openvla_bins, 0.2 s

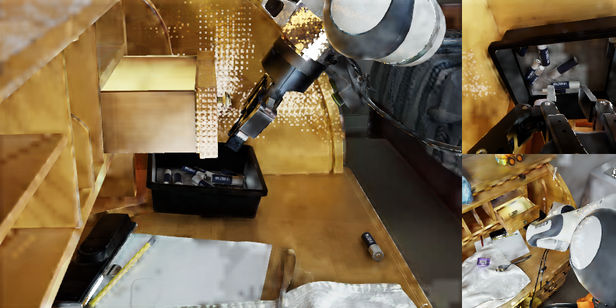R 8 -26 855, -55 71 43, -9 46 -88, 25. Camera 396, 0 -93 -37

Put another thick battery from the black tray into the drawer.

127 129 129 129 128 127 80
